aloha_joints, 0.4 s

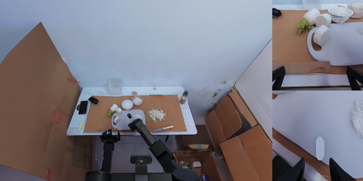R joints -33 -3 37 -76 -18 -2 79, 496 58 60, 34 27 -90, 60 -80 -1, 38. L joints -5 -6 0 104 4 0 -32, 440 229 67, 93 0 -38, -1 -100 -2, 99. Camera -74 16 1183, 66 1 -75, 0 -100 -1
[-0.081, -0.099, 0.004, 1.817, 0.072, 0.007, -0.550, 0.99, -0.573, -0.060, 0.650, -1.332, -0.306, -0.027, 1.373, 0.38]

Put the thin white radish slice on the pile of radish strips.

[-0.081, -0.099, 0.004, 1.817, 0.072, 0.007, -0.550, 0.99, -0.613, -0.051, 0.718, -1.218, -0.355, -0.038, 1.289, 0.39]
